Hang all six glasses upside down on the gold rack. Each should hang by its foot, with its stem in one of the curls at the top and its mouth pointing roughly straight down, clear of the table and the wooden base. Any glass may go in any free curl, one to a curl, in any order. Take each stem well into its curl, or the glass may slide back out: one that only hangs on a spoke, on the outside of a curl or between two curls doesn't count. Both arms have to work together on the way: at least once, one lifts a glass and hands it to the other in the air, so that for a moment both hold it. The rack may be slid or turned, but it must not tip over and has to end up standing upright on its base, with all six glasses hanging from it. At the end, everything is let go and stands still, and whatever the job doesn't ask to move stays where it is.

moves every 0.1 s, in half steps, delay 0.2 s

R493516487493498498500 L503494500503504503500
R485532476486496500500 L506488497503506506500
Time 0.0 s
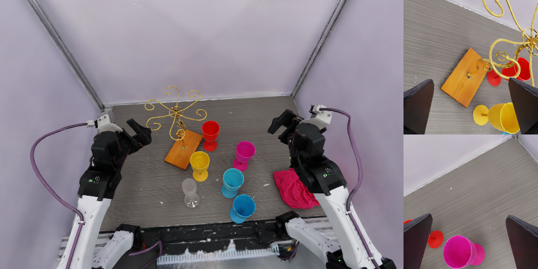C558 R573653354518529594591531473089 L435662353504531595588453512090

R460558444475486497500 L517466495508516514500
R443578416465478495500 L528444492515524522500
R432590391461468490500 L547412488525536532500
R437594378459466486500 L556384486534542539500
R447598371459462481500 L560376485538546546500
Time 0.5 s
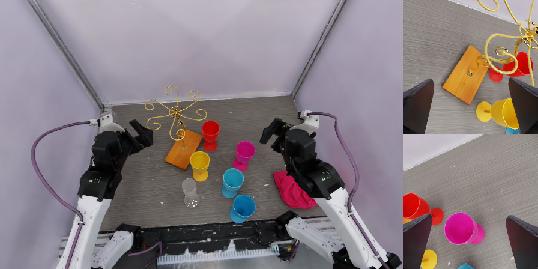C558 R560663342500544590596524488089 L439657353513528595592461499090

R454596370461458476500 L560382485538546549500
R464594369464456474500 L557392487538542549500
R471592368467454471500 L556400486538540546500
R482590365471452470500 L543416487532530536500
R492588367474450470500 L531426487528522526500
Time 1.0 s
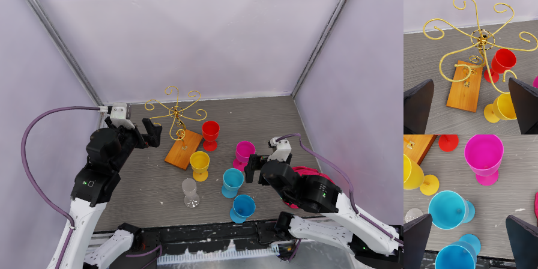C558 R546679315472565571596513525089 L452639351534515593594489468090

R509584376480452470500 L516444491519512515500
R517580384484452471500 L507460493513506507500
R524564411491462476500 L500468497508504503500
R524550438495470480500 L500472497508502500500
R522528474499488487500 L500472497507502499500
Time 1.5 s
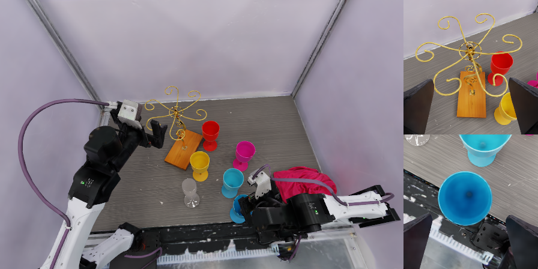C558 R544693291459578548578503562089 L455634351539512591592499461090

R517516495502500490500 L502470496507502499500
R514506506503504494500 L499472496507502499500
R513504507503506494500 L500480497506502500500
R513504507503506494500 L500494500
R513504507503504494500
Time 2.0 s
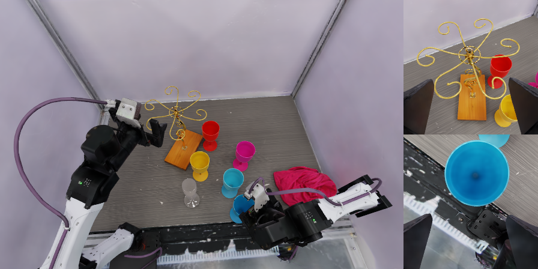C558 R545695289460580545576502565089 L455630350540509591591500459090

R510502507
R507500507
R504500504
hold
hold
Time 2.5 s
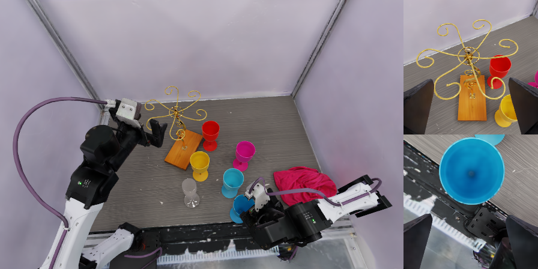C558 R547695289462580546577499564089 L455631350541509591591500459090

hold
hold
R483510505501496504500
R469522511501492507500
R467536520500494506500
R468538525498496507500
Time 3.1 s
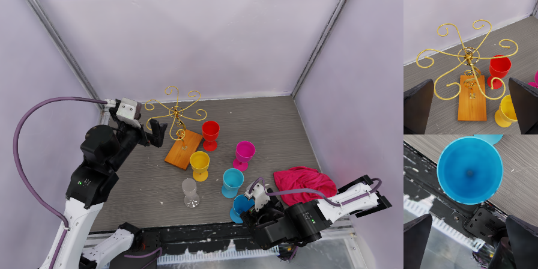C558 R546699291464580548577497563089 L455630350541509591591500459090

R477524514497496506500
R483510502497494506500
R483496494496492507500
R487496493497494506500
R487496493497494506500
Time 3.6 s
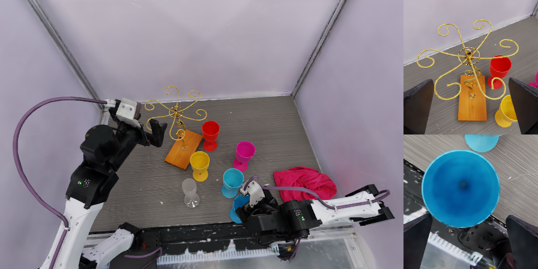C558 R545703294465580549579496562089 L455630350541509591591500459090

R489496494497496506500
R479502495496492507500
R469508499496490510500
R464518506496490510500
R463524513497490508500
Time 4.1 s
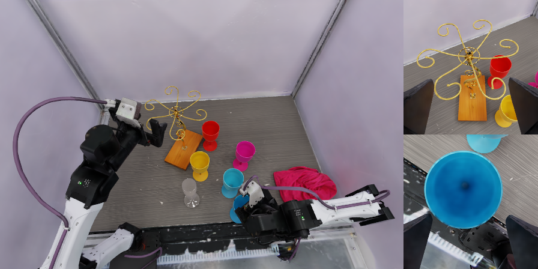C558 R544704294464580548578497563089 L455630350541509591591500459090

R461526515497492508500
R461526515498492507500
R463524516500492508500
R464524515498492507500
R470522515498494507500
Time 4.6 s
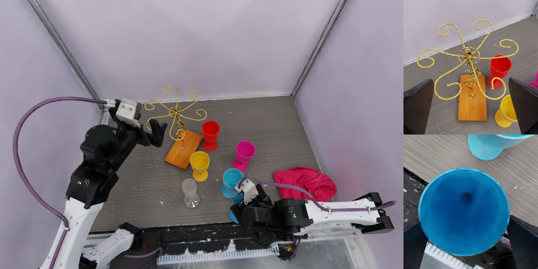C558 R541711299464580548578498562089 L455630350541509591591500459090

R474518511498496504500
R481510507498496504500
R484504501
R486500500498496504500
R487498498498496504500
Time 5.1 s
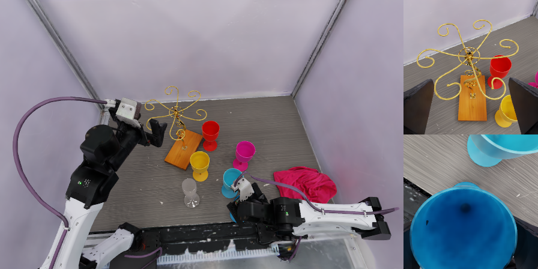C558 R539714301465580548578497562089 L455630350541509591591500459090

R487496498498496504471
R487496498498496504471
R487496498498496504478
R489496500498498504479
R490496498498498504479
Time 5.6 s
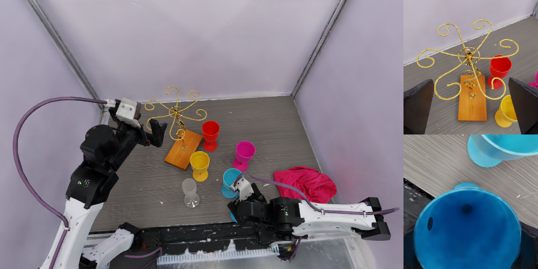C558 R539714301464580548578497563082 L455630350541509591591500459090

R493496498
R494498500
R497498500
hold
R506494500500500497490
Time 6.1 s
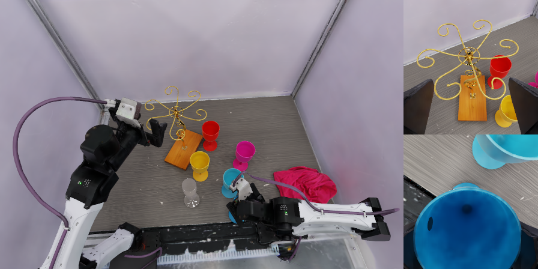C558 R538714301462580547577499564082 L455630350541509591591500459090

R513488499500500494490
R516466499500500494490
R517444498499500493490
R510418499
R507408499
R506424500500500497490
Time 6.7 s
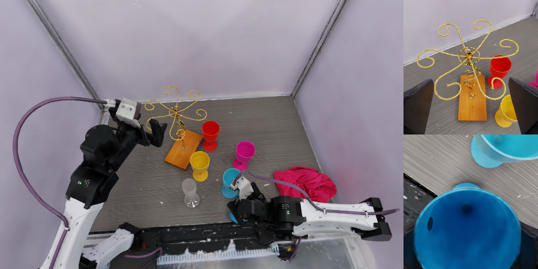C558 R537706301462580546577500564082 L455630350541509591591500459090

R506440500500500500490
R510466499
R511480497
R510486499
R510488499
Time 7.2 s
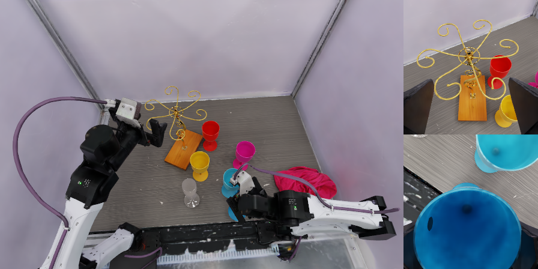C558 R537698301462580546577500564082 L455630350541509591591500459090

R507486499
R506486500
R504488499
R503494500
hold
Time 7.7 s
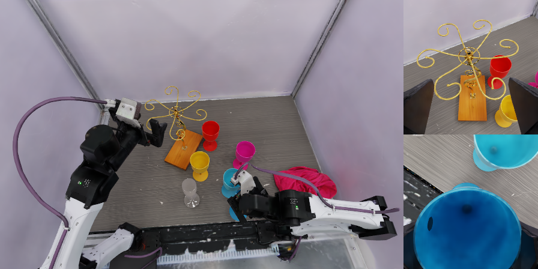C558 R537697301462580546577500564082 L455630350541509591591500459090

hold
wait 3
R490494498496506510490 L506498500499500493500
R482490495490510518490 L510496502499500487500
R470476501478524538490 L524492505496500476500
R460462505469536554490 L537492507494502467500
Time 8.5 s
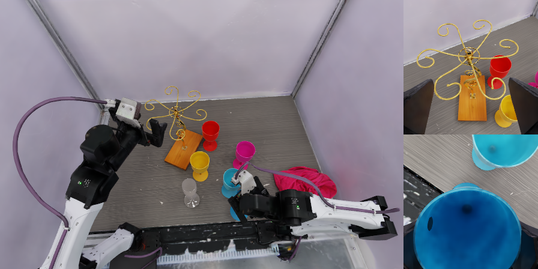C558 R538697300462581546577500564082 L455630350541509591591499459090

R451440516466546571490 L551496510491506462500
R446426521464548581490 L556500510490506457500
R445414533468550585490 L561502511487506454500
R447408540471550588490 L565506510484508451500
R453396553478548590490 L568514513480508450500
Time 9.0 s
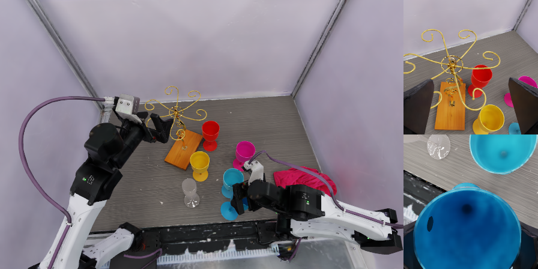C558 R534691304450574545586536537082 L463628351544502590588479457090

R459388564483546593490 L569520515477508450500
R471380580491546592490 L573520513474508447500
R479374589499546592490 L575518512475508444500
R495372599506542591490 L578518512472508441500
R506368605513542589490 L579518513472508438500
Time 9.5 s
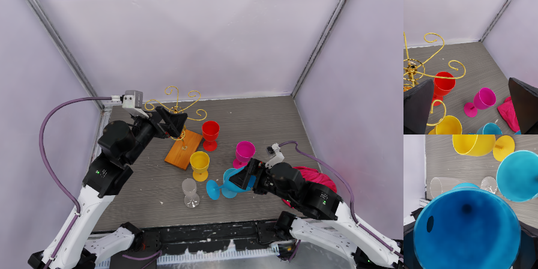C558 R531672318438546563561579503082 L477628353550497587572446456090

R527362607522538587490 L582518513471508437500
R537354603530532584490 L585518514468508434500
R548352595538524580490 L589518512466510433500
R557354586543518575490 L593516511465510431500
R556376571544506561490 L603520507462514431500
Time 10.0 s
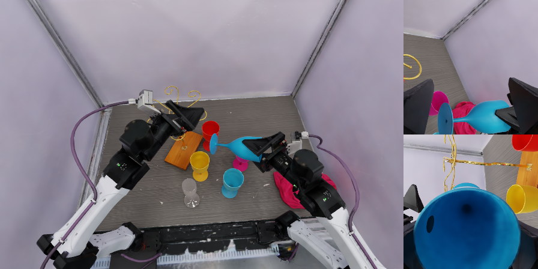C558 R539653338449514585523597499082 L491630355553493585547420464090

R554396559543500551490 L610522503464518433500
R540430539533494535490 L606528507467518445500
R526456525525490523490 L597530510473516460500
R508476506518490513490 L572526517482510478500
R500490500510492507490 L550518518490504490500
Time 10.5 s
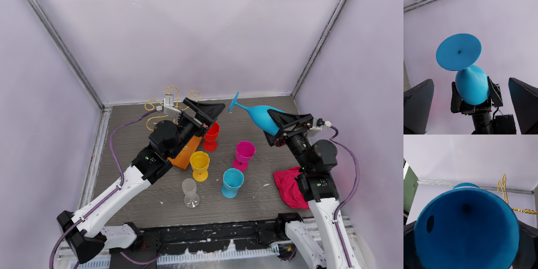C558 R552639353459486590497599514082 L512634356558490581513403479090

R493498496507492504490 L525496509497502494500
R494498494507494504490 L511480497502500493500
R496498496507496504490 L504478490503500494500
R497498497506496503490 L504484490
R497500497506496503490 L504488490
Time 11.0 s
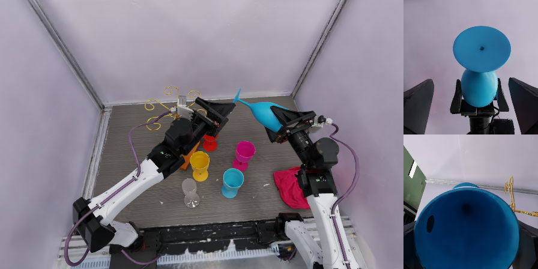C558 R552638354458484589495599515082 L518638360559492580510402484090

R497500497506496503490 L504488490
R497500497506498503490 L504490490
L503494494
R499494496 L500496497
R499492496 L499496499
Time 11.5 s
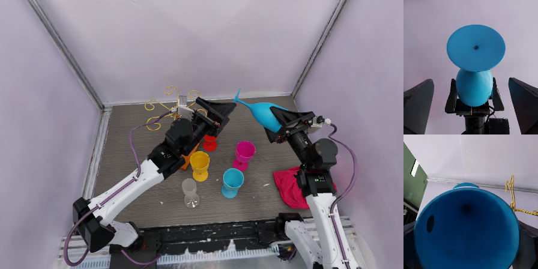C558 R552639354457482588493598517082 L519637359559492580509402483090

R500496497 L499496499
hold
hold
hold
hold
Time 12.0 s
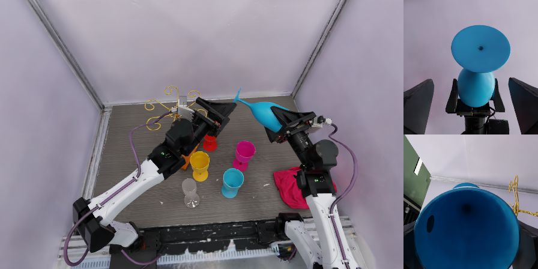C558 R552638354457480588493598519082 L519637359559491580509402483090

L498500507500500506500
L497502517500496511500
L497494523500496511500
L502502528498496516500
L506516527495498513500
L509526521496498510500
L505536517494498508500
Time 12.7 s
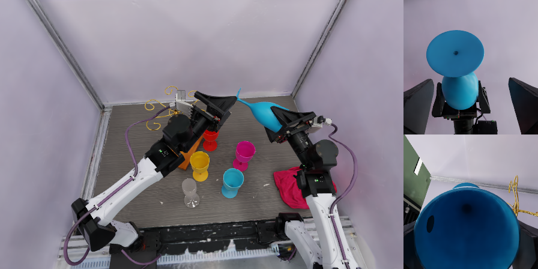C558 R552638354457480588493598519082 L519628359558487580506402479090

L504538516494498508500
L504536516494498508500
L504536516494498508500
L511542529493500513500
L519546540493500515500
L528544553493500515500
L534534559493500513500
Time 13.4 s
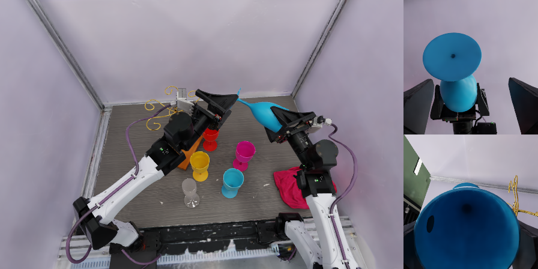C558 R552638354457481588493598518082 L521629362558489581508402480090

L530526552496502510500
L524518543497502508500
L513510526498502504500
L507504513501500501500
L503504506
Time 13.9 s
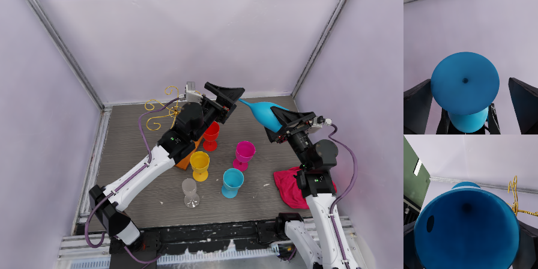C558 R552638354457481588493598518082 L526631370558491581510402482090

L501504504
L503506506500502503466
L503506506500502503466
L501502504500502500475
R499506501 L501500504501502499481
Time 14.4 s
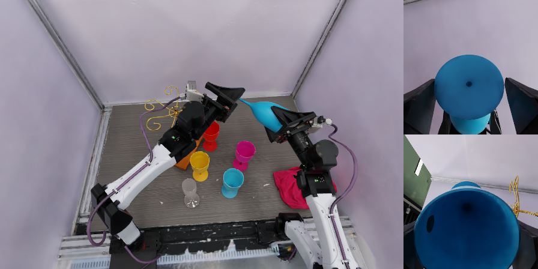C558 R552637354457480588492598519082 L526632370558492581511402483075

R499506501 L501500504503502500481
R499506501 L503500503501502499481
R499506501
R499504501
R499504501
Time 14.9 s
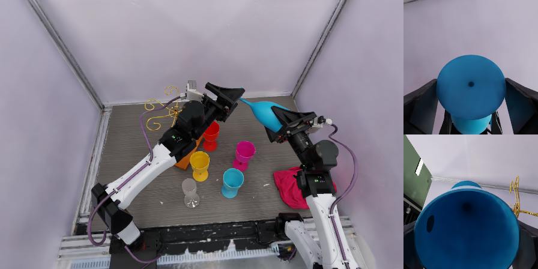C558 R552638354457480588492598519082 L526632370558491581510402482075

R499504501
R499504501
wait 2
R499502499499498499514
R499502499499498499508
R499502499499498499507
hold
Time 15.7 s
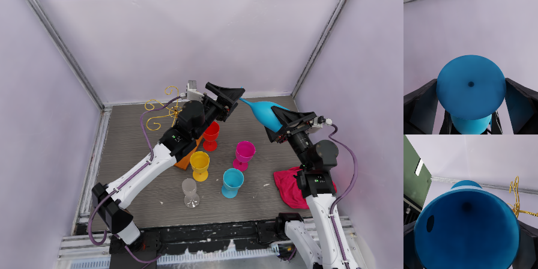C558 R551638354457481588493598518087 L526632370558491581510402482075

R503492500
R503492500 L497498497
R503492500
R503490500
R503492500
R505494485503494500500
R504496469501488501500
R525504445501486501500 L499498499500500500490
R543512426500484503500
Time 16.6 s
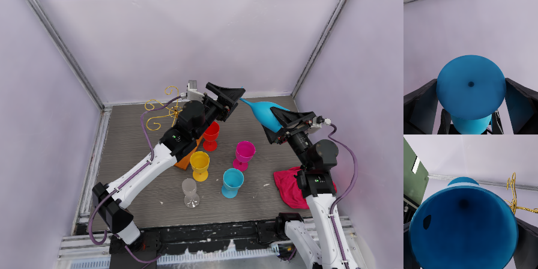C558 R552639353454482587494598517088 L526632371559491581511402481075

R556524431500494497500 L496506504503498509490
R552530448500498492500 L494508508507496516490
R516546493502498473500 L481516538518490533490
R495566538504498458500 L467522567531484550490
R457590571504494438500 L451530602539478568490
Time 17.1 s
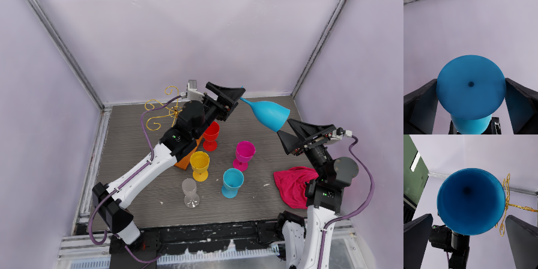C558 R565642344457482588504597522088 L525632372558490581515404477075

R440612593505492424500 L447540625546476580490
R428626601505496412500 L447550630546476586490
R425628599511498404500 L450556625543480589490
R423616587520498399500 L447554619540484589490
R424602580525494396500 L445546613537484586490
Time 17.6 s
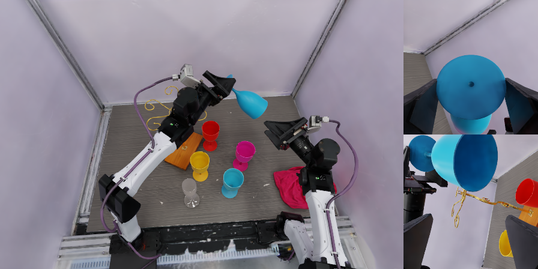C558 R552662357442503581537590523088 L514635393549489586551424461075

R426584570534492396500 L441544606535486583490
R427578569535490398500 L438546600532488580490
R429576559537490399500 L437556593525490578490
R429570553536488402500 L434564590519490578490
R431560543536486410500 L431570582511490572490
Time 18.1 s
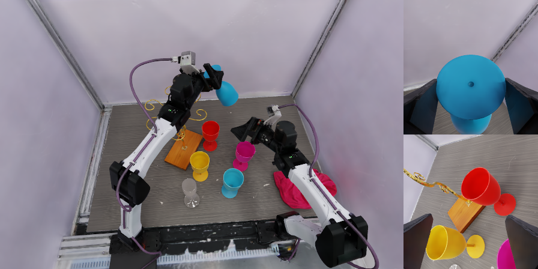C558 R534683369440530574576551541088 L502639413545489589581462455075

R432548539536486419500 L432574573507492568490
R440538535530488439500 L438568548501494554490
R445530533525490457500 L446558527499496542490
R462522530518496475500 L459544500496498528490
R471514528512500489500 L472544482492500518490
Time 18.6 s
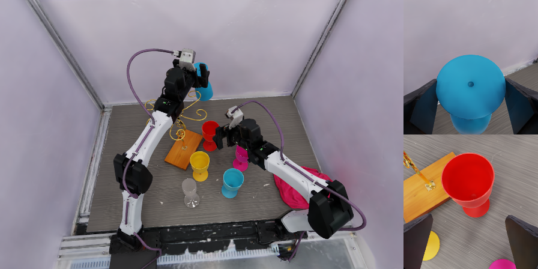C558 R519697374446546570581506558088 L489647425541497591591493459075

R480492525510502499500 L481522477494502511490
R484474521513504505500 L482482478503502506490
R487464518513504507500 L485466484507502504490
R487462515513504507500 L486476488504500504490
R488466514511504506500 L486486491
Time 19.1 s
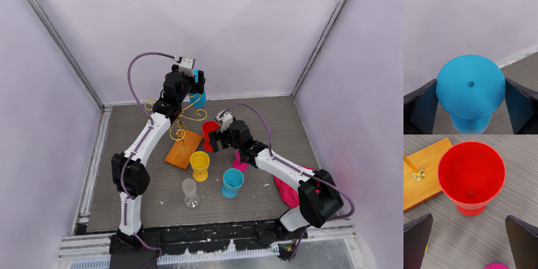C558 R517703376449550570580499560088 L487654424541503591591497459075

R488466514510504507500 L487488493
R488470511508504506500 L487490493
R490478507506502506500 L489490494
R494490503 L493496496
L499504499
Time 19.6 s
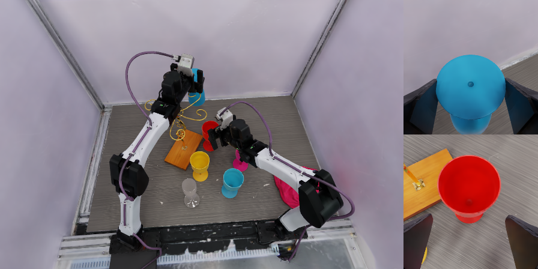C558 R516699378449545573581498558088 L485652423541502591591499459075

L503512500
L504514502
R501504499 L504512502
L504510502
R501504499 L503508503
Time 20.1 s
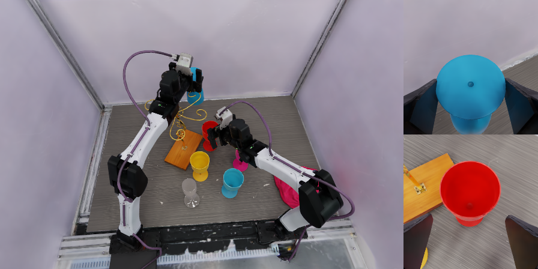C558 R515698378448545573581499558088 L485651423541503591591500459075

R501504499 L503506503
R500504497 L503506503
R500504497 L503504503
R500504497 L503504503
R497508508501500499500 L497510494496502501490
R492514518503500500500 L493516484493502504490
R488526528 L485512470490502504490
R486536532 L477502456490500504490
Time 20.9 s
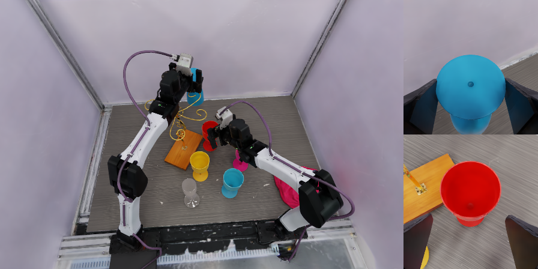C558 R515699378448544573581499558088 L485652422541504591591500459075

R489526524500498500500 L470478443493500504490
R494510514 L466468435493500504490
R498494510 L466472438493498504490
R500488508 L466482441491498505490
R501490507 L473490443494500506490
